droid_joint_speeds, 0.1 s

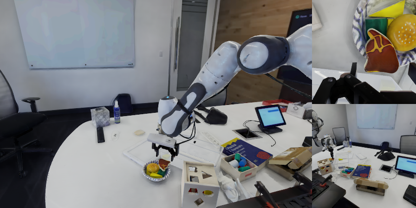R joints 29 55 1 -95 -6 151 74, 571 331 85, 2 0 -100, 66 75 1, 81. Camera -157 618 681, 89 -28 -35, -29 -96 3

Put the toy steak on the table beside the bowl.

[0.02, 0.03, -0.02, 0.03, 0.01, 0.01, 0.01, 0.08]
